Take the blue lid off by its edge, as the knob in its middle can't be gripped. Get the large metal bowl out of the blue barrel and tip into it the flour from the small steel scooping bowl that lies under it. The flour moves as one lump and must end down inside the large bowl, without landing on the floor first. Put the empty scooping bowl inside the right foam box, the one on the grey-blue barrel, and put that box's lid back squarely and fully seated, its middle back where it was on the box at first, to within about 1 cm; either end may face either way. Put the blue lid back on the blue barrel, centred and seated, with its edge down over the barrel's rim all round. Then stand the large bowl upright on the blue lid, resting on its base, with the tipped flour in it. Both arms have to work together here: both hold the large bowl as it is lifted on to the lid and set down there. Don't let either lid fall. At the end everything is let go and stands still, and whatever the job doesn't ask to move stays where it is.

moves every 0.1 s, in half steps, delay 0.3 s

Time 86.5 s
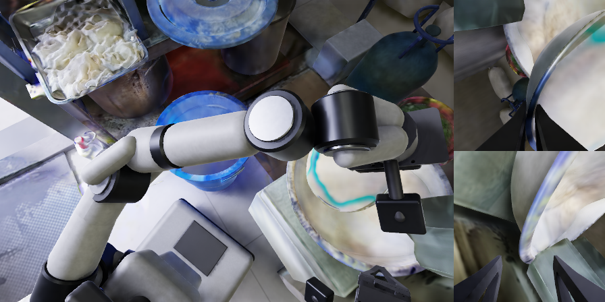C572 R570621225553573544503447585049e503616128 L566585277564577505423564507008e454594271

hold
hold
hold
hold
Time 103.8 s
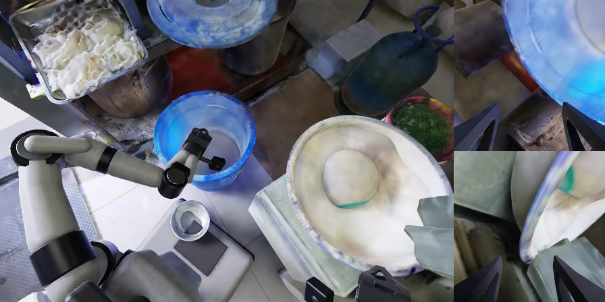C572 R570621225553573544503447585049e503616128 L477680331519562576455574450059e400615288

L498448577519488475500
L497462565515492473500
L499462554514498472500
L500462550514500472500e474538512
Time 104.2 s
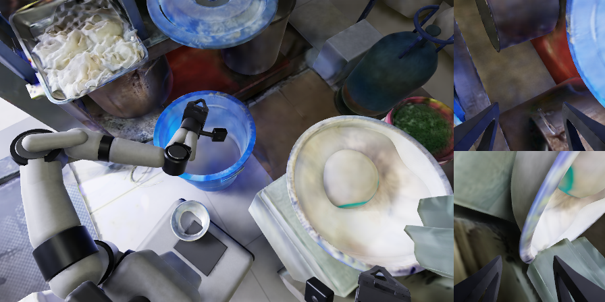C572 R570621225553573544503447585049e503616128 L478665350520541589474590465059e399617289

L484464552517502477500e466538506
L473474556521506481500
L454494558518504491500
L451490558519502495500
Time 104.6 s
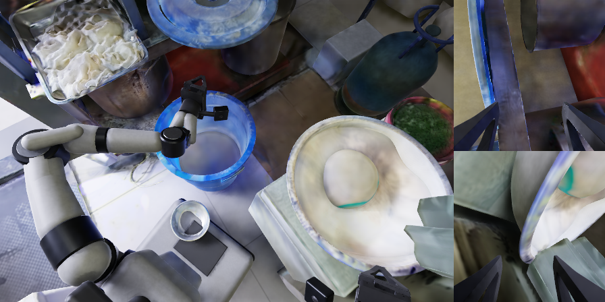C572 R570621225553573544503447585049e503616128 L481649361530518594495598482059e395622290

L453486551518500497500e466526496
L467508530507500500500
L473534518500500503500
L477522520503502500500
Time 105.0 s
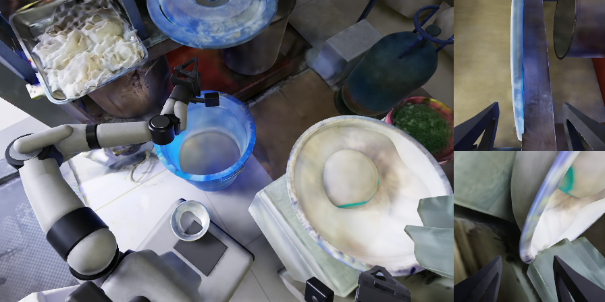C572 R570621225553573544503447585049e503616128 L475641371535498594502600501059e390625290

L474510525504500499500
L475514519503500500500
L481522515
L484526512498500501500
